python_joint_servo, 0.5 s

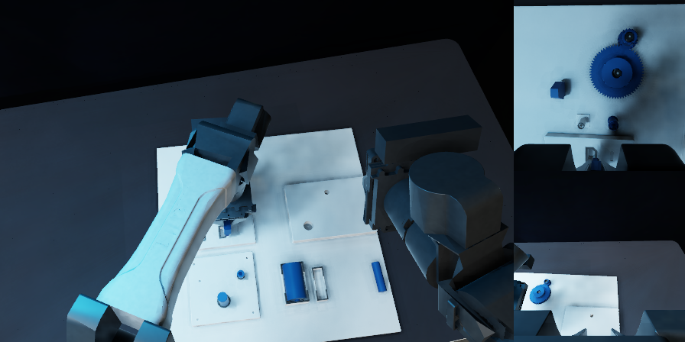R joints 13 66 61 -27 15 8, 339 -211 236, 85 -7 -52, -7 -100 1, 26. L joints -34 143 133 -73 -9 -27, 396 -10 49, 19 6 -98, -11 -99 -8, 9. Camera 152 -4 769, 41 -10 -91, -23 -97 0
right.servo_j([0.225, 1.145, 1.059, -0.478, 0.261, 0.143])
right.gripper.move(0.026)
left.servo_j([-0.601, 2.496, 2.320, -1.271, -0.154, -0.468])
left.gripper.move(0.009)

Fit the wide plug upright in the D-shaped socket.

right.servo_j([0.073, 1.248, 1.202, -0.690, 0.063, 0.020])
left.servo_j([-0.588, 2.500, 2.315, -1.264, -0.151, -0.446])
left.gripper.move(0.000)
